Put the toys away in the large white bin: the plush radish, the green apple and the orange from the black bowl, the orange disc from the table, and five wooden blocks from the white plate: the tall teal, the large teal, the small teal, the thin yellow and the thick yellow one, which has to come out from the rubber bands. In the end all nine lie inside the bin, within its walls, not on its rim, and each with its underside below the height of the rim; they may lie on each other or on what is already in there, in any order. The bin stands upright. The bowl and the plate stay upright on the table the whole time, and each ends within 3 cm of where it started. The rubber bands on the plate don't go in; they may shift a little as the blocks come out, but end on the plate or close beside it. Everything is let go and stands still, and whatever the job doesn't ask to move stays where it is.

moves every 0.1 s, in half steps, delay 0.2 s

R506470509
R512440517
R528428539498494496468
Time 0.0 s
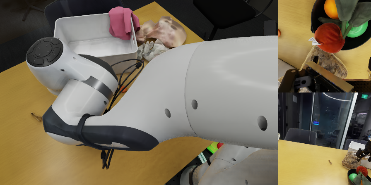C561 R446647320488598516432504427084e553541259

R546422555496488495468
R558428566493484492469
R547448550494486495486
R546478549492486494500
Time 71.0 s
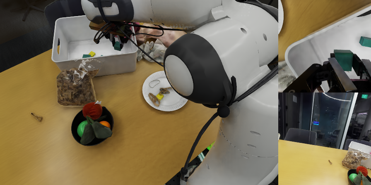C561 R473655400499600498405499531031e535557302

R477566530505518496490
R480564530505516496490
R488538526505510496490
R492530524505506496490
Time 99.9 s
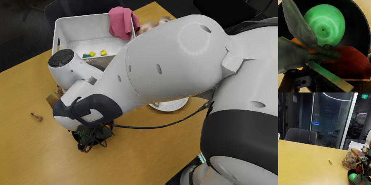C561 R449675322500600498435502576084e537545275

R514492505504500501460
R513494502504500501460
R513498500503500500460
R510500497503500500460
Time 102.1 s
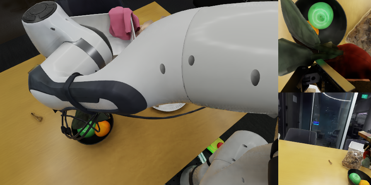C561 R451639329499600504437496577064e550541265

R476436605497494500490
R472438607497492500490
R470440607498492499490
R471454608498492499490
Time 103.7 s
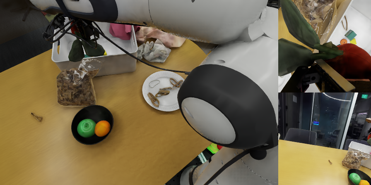C561 R446617381491599512439485578064e536549286

R474542608503490500490
R473544610504492501490
R471546608504492501490
R470558603504492501490
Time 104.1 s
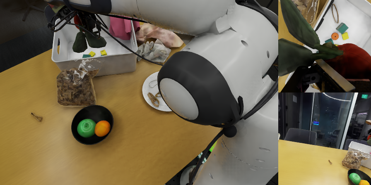C561 R445621395491599513438484577064e531554295

R470568597504492501490
R470574590503490502490
R471584578503490502490
R474590571503490502490
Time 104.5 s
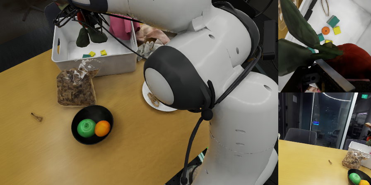C561 R444628407490598515439482577064e526561303

R473596562503492502490
R475598556502492501490
R476598552502492501490
R476600552502492501490
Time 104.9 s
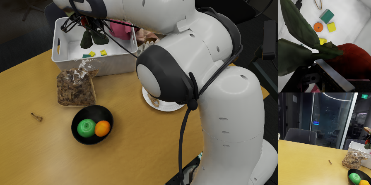C561 R443640416489598517439480577063e523567309

R478600553503492502490
R479598552502490501490
R480574540502490501490
R480568533502490501490
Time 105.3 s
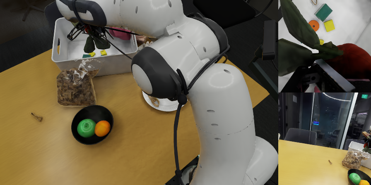C561 R442653422489598518439479577063e521574314

R479560524502492501490
R480558520500492503490
R482556517499492502490
R482552517500492500490
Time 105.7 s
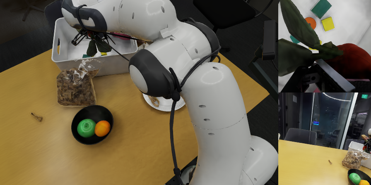C561 R442662425489598518439479576063e519579317

R484544515500492500490
R482538514502492501490
R483536512502492501490
R484536511500492500490
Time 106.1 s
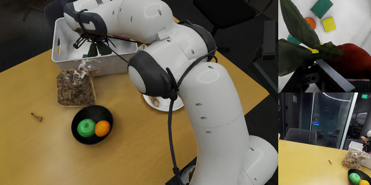C561 R441667426489598518439479577063e518581318

R487538508500492500490
R487540508500492500490
R486534509500492500490
R487530508500492500490
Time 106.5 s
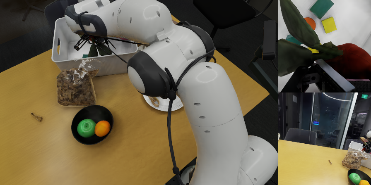C561 R441669427489598518439479576063e518582319

R487524508500492500490
R486520509502492501490
R486520509502492501490
R487520508500492500490
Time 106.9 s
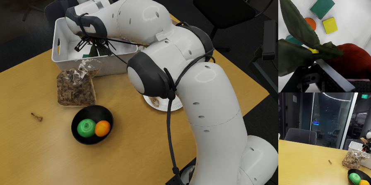C561 R441671427489598518439479576063e518583319

R490518507500492500490
R490514507
R490508503
R494500501
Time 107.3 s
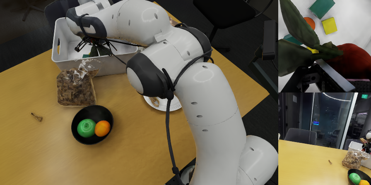C561 R440673427488598517437479575063e517585320

R498496499
R502494497
R505496496
R506498495
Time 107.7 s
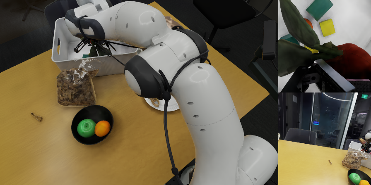C561 R439674428487598518436478574063e516587320

R506498495
R505498494
R505498494
R505498494
R505498494
R504498495
R504498495
R502498497
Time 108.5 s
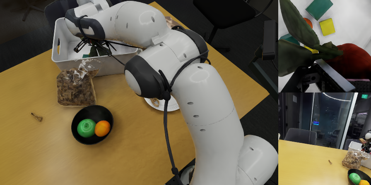C561 R439673428488598518436478574063e516587320

R502498497
R502500497
R502502497
hold
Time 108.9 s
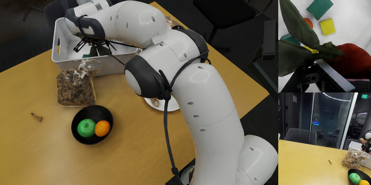C561 R439673428488598518436479574063e516586320

hold
hold
hold
hold
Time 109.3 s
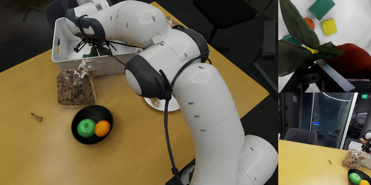C561 R440673427488598517436479574063e516586320

hold
R499498502502500501521
R499498502502500501521
R502472497502500501521
R504444491502500501514
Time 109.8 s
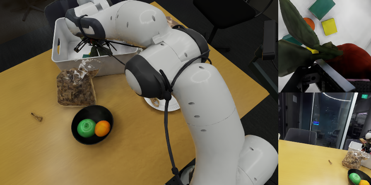C561 R440673427488598517436479574067e516586320

R508402483
R512372471
R513374442495502496500
R511388418492504497500
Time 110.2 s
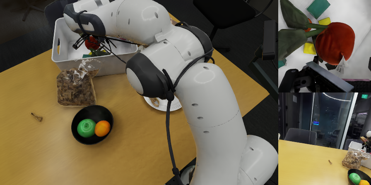C561 R440665428487597519436477574084e518582318

R509422402492506497500
R508452393494508495500
R507472390492510494500
R510488417494510495500
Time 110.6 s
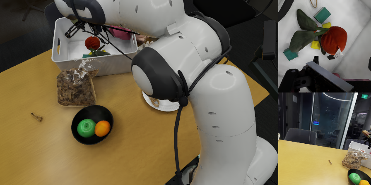C561 R440647418486598517436478573084e521570311

R512486421495512494500
R513482422496512495500
R511474416496512495500
R510478433499512494500
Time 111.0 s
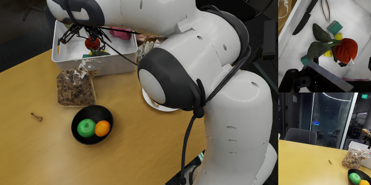C561 R440643405488598514437481575084e524562303

R511480426499512494500
R512484421498512493500
R515488414498512493500
R514492408498512493500
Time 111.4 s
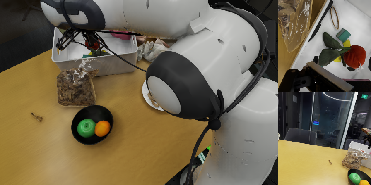C561 R440640394488599512439483578084e527556296

R515496404499512492500
R515500404499512492500
R515502406499512492500
R516504409500514493500
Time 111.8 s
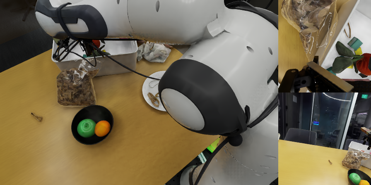C561 R441639379490599509441487580084e531551290

R515504414502514491500
R514504415503512492500
R512504414503512492500
R510504417502512494500
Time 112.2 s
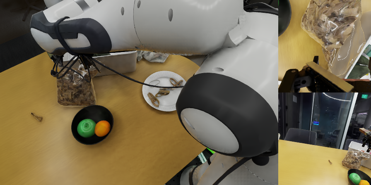C561 R441640364492600505444491582084e535547283

R508510419504512495500
R507516420504512495500
R506522422504512495500
R506526422504512495500
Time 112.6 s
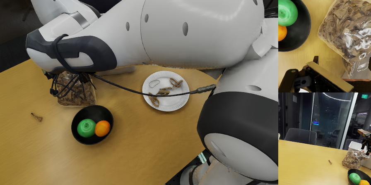C561 R442642349495600503446495584084e539545277

R505528424504512495500
R504526425504512498500
R501526426504512498500
R500526423504512498500
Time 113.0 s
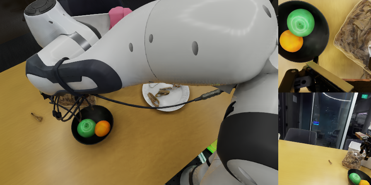C561 R443648335497600501449498586084e542543273

R500524423502512497500
R499526422501512498500
R496528425501512498500
R496526432502512501500
